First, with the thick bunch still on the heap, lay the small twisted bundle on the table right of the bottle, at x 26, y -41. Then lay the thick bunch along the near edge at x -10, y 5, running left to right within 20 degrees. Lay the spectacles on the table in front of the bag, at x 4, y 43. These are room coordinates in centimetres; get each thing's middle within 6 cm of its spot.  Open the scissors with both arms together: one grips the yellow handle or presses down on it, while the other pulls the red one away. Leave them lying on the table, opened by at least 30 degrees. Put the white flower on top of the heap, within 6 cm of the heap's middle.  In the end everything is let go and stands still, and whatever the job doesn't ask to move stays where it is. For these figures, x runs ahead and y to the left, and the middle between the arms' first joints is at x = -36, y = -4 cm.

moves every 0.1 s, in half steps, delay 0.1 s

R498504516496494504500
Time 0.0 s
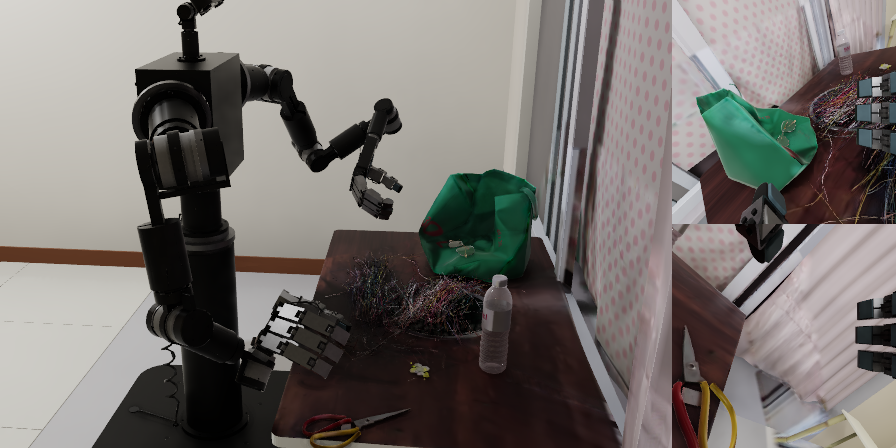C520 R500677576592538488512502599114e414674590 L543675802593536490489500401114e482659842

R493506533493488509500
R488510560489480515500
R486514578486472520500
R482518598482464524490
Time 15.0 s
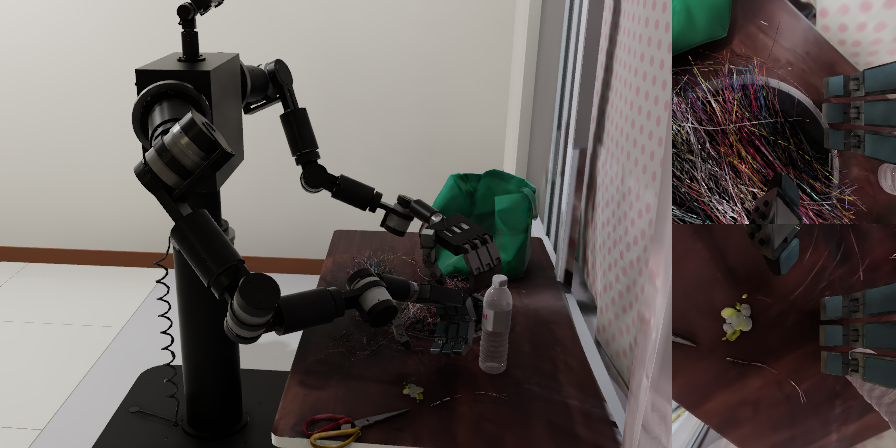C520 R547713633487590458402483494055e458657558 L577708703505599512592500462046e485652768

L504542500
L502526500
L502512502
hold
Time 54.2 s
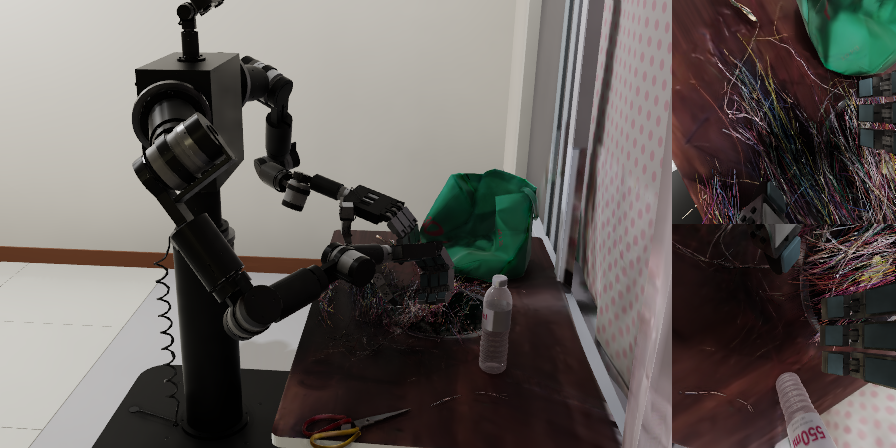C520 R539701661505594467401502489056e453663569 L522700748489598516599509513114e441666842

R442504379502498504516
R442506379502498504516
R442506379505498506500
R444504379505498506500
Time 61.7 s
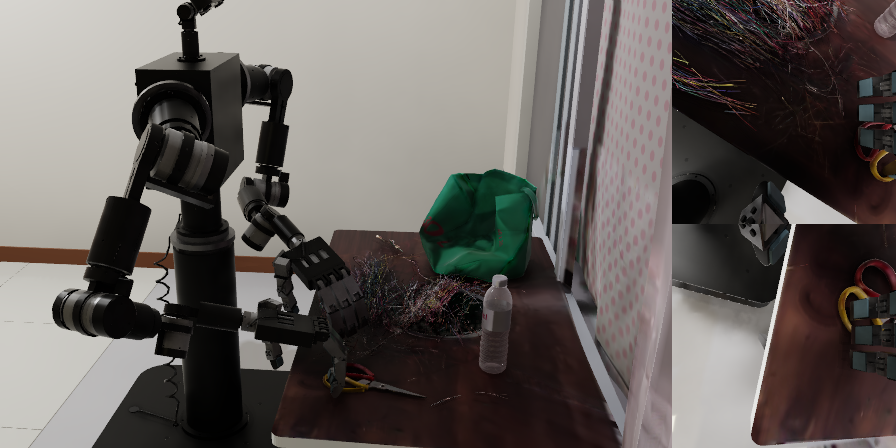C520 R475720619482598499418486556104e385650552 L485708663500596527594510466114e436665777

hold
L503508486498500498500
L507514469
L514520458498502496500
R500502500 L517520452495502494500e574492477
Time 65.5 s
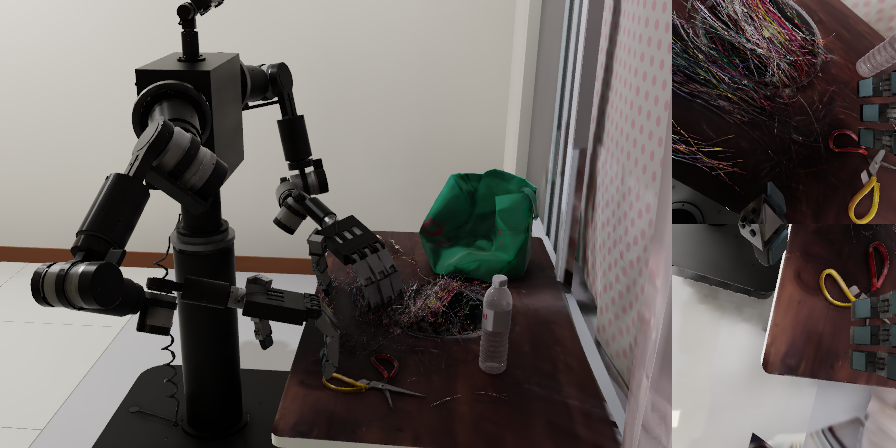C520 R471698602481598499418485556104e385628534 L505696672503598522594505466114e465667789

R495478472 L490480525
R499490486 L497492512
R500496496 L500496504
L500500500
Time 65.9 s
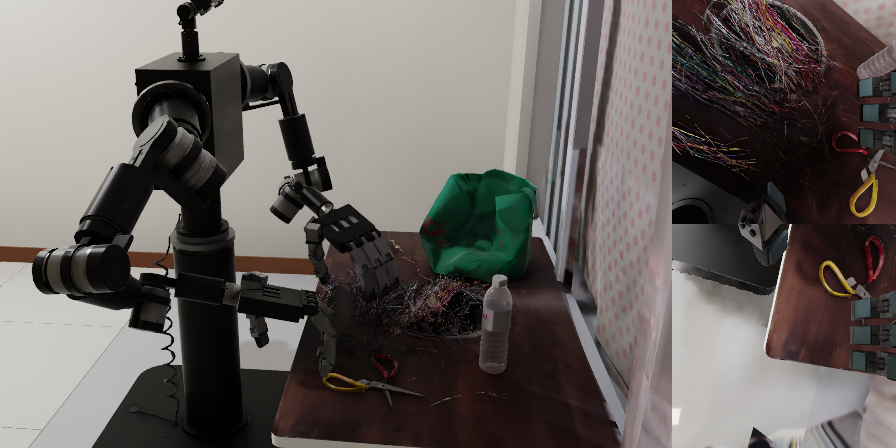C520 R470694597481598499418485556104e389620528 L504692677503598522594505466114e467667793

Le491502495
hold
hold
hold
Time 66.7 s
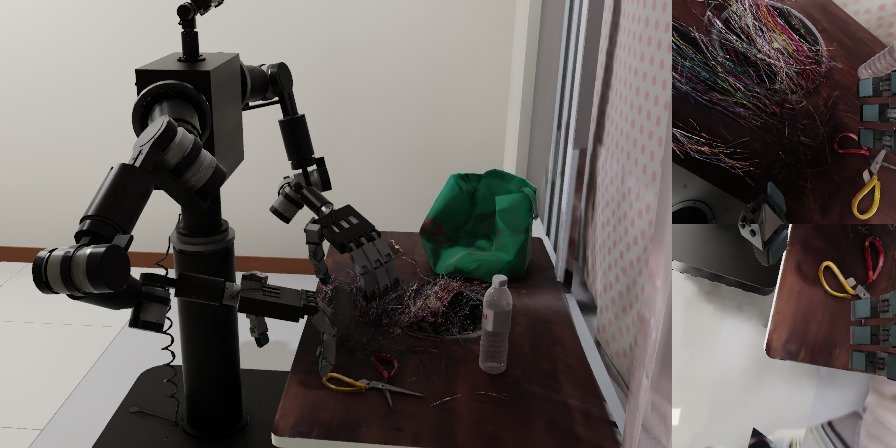C520 R470694597481598499418485556104e389620528 L504692677503597522594505466114e467667793

hold
hold
hold
hold
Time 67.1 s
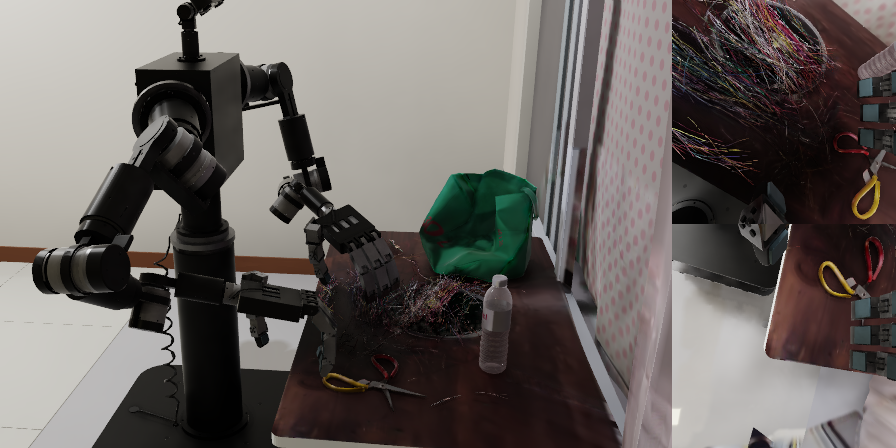C520 R470694597481598499418485556104e389620528 L504692677503597522594505466114e467668793

hold
hold
hold
hold
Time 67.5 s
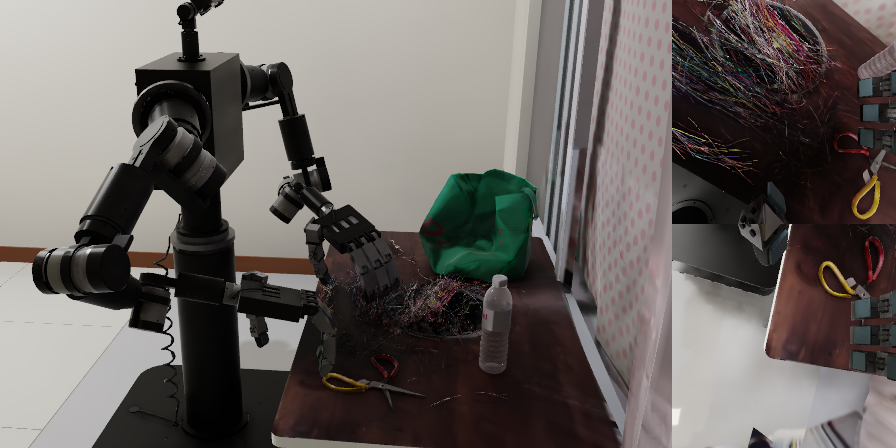C520 R470694597481598499418485556104e389620528 L504692677503597522594505466114e467668793

done
